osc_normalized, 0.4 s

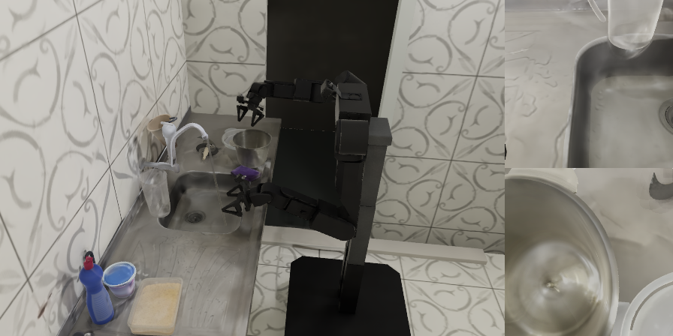R 457 -338 186, 30 52 -80, 75 -65 -14, 99. L 446 233 138, 93 1 -36, 0 -100 -2, 99. Camera 161 1562 1226, 11 -82 -56, -99 -14 0

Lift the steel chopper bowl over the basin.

[0.012, -0.067, -0.002, 0.005, 0.021, 0.123, -0.99, 0.000, 0.000, 0.000, 0.000, 0.000, 0.000, -0.99]
